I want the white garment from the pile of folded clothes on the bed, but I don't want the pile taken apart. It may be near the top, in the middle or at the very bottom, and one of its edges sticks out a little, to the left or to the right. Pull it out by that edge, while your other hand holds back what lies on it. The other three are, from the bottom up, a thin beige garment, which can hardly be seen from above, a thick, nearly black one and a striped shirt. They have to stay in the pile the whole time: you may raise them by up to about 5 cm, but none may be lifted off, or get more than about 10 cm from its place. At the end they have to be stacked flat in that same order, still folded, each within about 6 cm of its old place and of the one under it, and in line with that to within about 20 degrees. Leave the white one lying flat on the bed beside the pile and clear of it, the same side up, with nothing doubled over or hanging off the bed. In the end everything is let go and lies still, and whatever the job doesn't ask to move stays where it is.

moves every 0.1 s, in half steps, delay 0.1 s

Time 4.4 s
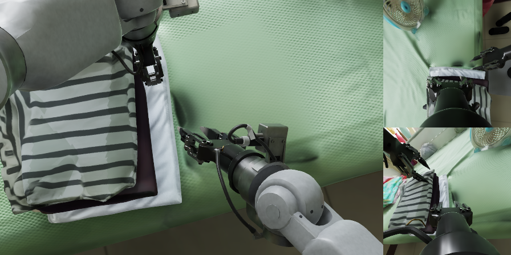C572 R493771341452565559586548517046e588709228 L478751366504599514524512404088e437620295

Le494508500
hold
hold
hold
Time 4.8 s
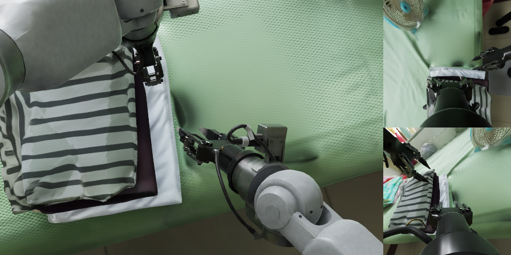C572 R494771341452565558586548517046e588709230 L478751365504599514523512404088e436622295

hold
R492508508 L498520501
R481518517 L497540503
R473524524 L498558501
R472530526 L496564501
R475532524 L493564502e500564500
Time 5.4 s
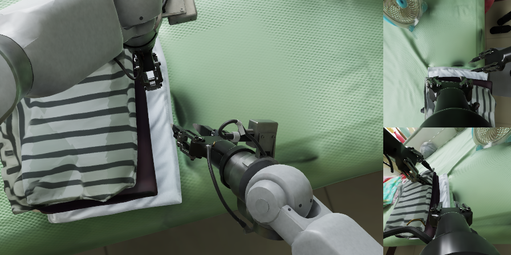C572 R489775345452565558586548517046e585710234 L477761366504599513524512404088e437629295

R479528523e484502535 L493556502e497562497
R485520517e493500531 L500542500
R490516514 L499532504
R491516510 L501528504
